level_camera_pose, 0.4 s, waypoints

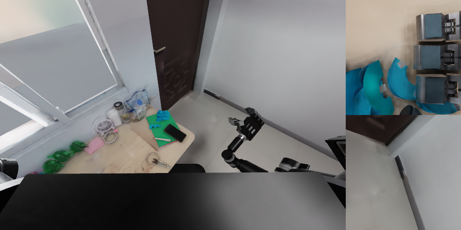R 466 723 492, -19 75 64, -97 -6 -21, 114, tips -111 -40 144, -162 -174 130, -136 -195 131, -109 -214 123. L -562 814 -223, 13 94 32, 9 31 -94, 11, tips -111 73 125, -88 85 113, -66 105 119, -44 125 113. Base. Camera 818, -1 81 59, 100 1 0
R617681373481575564403494479114t500500500i500500500m500500500r500500500 L359704194513594532509531406011t500500500i500500500m500500500r500500500 B500500500

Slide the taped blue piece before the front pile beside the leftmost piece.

L365704188524593529487533406011i500500498m500499499r500499500 B500500499
